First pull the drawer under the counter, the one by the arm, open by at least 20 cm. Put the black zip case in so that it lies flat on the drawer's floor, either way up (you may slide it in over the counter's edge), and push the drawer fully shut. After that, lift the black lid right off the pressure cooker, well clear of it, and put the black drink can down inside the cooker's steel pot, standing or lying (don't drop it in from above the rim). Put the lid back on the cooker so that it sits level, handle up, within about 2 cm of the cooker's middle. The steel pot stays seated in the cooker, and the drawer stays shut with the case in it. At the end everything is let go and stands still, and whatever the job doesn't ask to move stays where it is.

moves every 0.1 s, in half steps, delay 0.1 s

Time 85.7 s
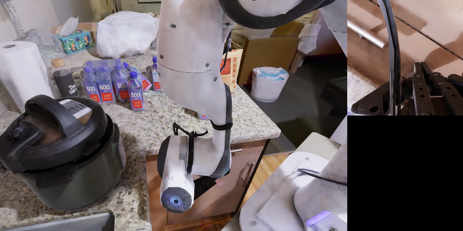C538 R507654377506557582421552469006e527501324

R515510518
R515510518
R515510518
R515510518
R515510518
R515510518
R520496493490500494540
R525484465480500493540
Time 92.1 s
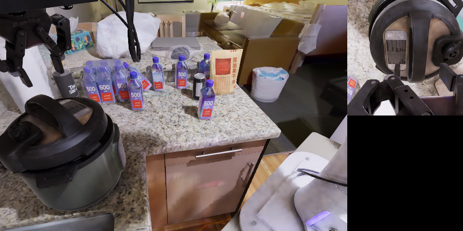C538 R437544333485598511446501416060e565466313

R496510488494498498500
R498508492
hold
hold
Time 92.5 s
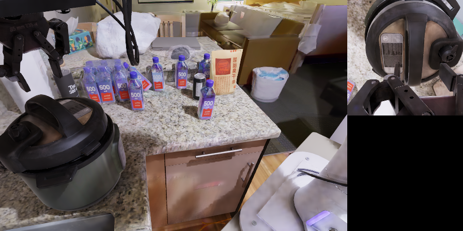C538 R436546331486599509446500416060e564466313

R502498504
R502498502
hold
hold
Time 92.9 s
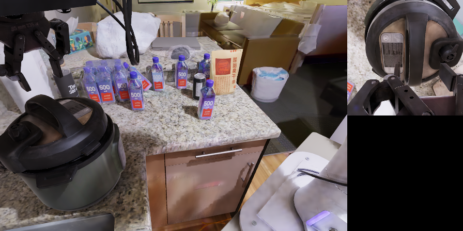C538 R436546332486599508447500415060e564467313

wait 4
R484520510498500496500
R467540517496500494500
R459546521496500494500
R455556521496500494500
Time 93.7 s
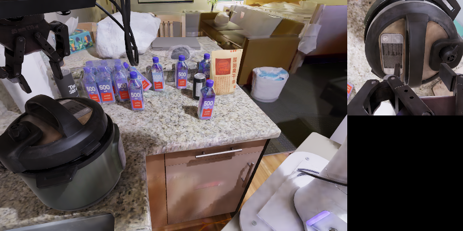C538 R435549333488599507447500415060e561468314

R459556517
R466550511
R474536507
R478528505
